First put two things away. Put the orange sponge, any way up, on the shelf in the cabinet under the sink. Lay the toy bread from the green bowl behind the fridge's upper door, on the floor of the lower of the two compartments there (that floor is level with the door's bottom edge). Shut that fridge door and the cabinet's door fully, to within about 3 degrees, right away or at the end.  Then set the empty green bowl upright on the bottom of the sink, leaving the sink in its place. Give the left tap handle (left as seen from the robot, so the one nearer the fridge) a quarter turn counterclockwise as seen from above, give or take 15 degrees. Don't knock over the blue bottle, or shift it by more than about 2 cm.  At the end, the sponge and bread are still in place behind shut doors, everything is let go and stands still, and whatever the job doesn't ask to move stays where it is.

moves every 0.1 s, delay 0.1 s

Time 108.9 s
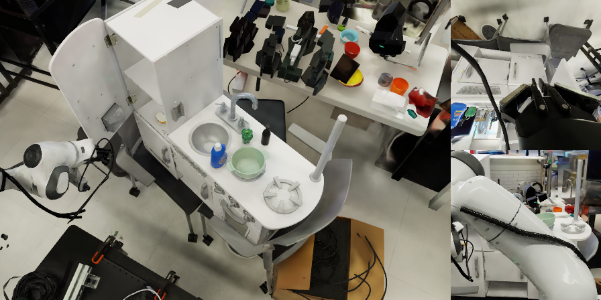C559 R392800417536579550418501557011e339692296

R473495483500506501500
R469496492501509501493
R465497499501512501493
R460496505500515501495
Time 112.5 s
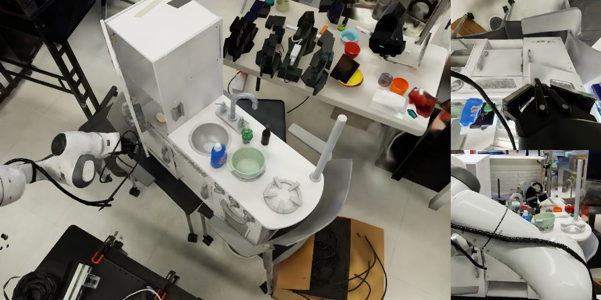C559 R422802426549574546429503570000e347702309

R526488526504487500500
R522488527504488500500
R521488529504489500500
R518487528504490500500
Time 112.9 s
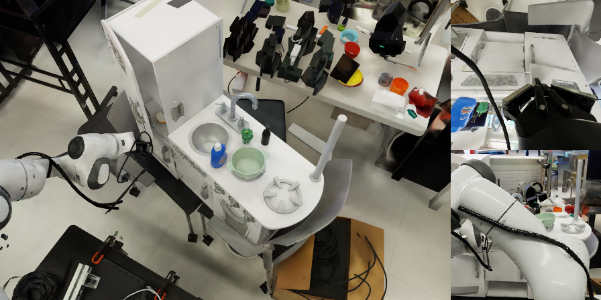C559 R430802429545574551424502564000e358699313

R513488526504492500500
R511488524504493499500
R509489523504493499500
R507490522504494499500
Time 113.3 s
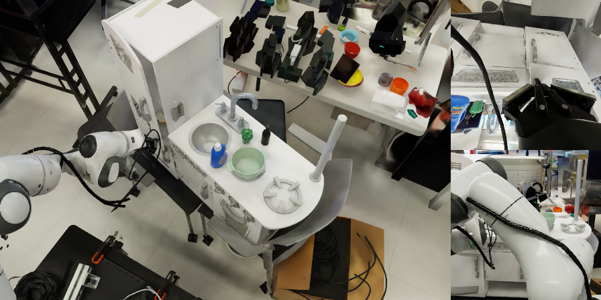C559 R435801433542573554420501560000e367698316

R505490519503495499500
R506490518503495499500
R506490518503495498500
R508490518503495499500
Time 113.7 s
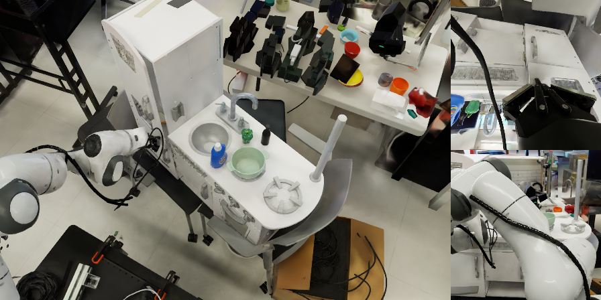C559 R436801435540573556418501558000e372698317

R509490517504496499500
R508490516504496499500
R506490514503497498500
R503491513503497498500
